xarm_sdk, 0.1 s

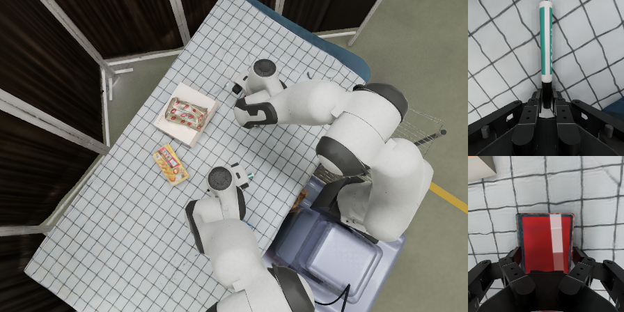R 525 -321 14, 1 10 -99, -7 -99 -11, 78. L 432 -3 21, 0 1 -100, -88 48 0, 15. Camera 334 45 1283, 11 -13 -99, -81 -59 -1
right.set_servo_cartesian([524.7, -321.1, 13.7, -174.0, -0.3, -3.9])
right.set_gripper_position(780)
left.set_servo_cartesian([431.6, -3.4, 21.2, 180.0, 0.3, -118.7])
left.set_gripper_position(146)

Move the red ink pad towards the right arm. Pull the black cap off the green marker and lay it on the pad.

right.set_servo_cartesian([520.3, -318.2, 14.8, -174.0, 0.4, -3.9])
right.set_gripper_position(550)
left.set_servo_cartesian([430.6, -5.2, 21.2, 179.9, 0.0, -118.9])
left.set_gripper_position(0)
